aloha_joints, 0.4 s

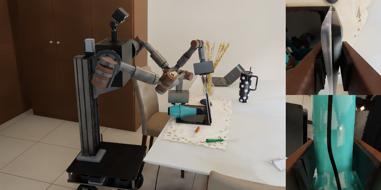R joints -24 103 26 -47 58 86 -35, 512 77 54, -3 16 -99, 98 18 0, 39. L joints -139 -97 98 -92 -15 124 -122, 699 248 224, 19 -26 -95, 98 0 20, 15. Torso joints 485. Base. Camera 636 -1884 873, -18 92 -34, 98 19 0
[-2.430, -1.692, 1.718, -1.611, -0.268, 2.157, -2.137, 0.20, -0.414, 1.796, 0.455, -0.823, 1.007, 1.497, -0.613, 0.54, 0.485, 0.000, 0.000, 0.000]

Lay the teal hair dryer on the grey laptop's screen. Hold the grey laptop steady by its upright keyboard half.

[-2.430, -1.692, 1.718, -1.611, -0.268, 2.157, -2.137, 0.00, -0.418, 1.798, 0.455, -0.814, 1.005, 1.490, -0.621, 0.00, 0.485, 0.000, 0.000, 0.000]
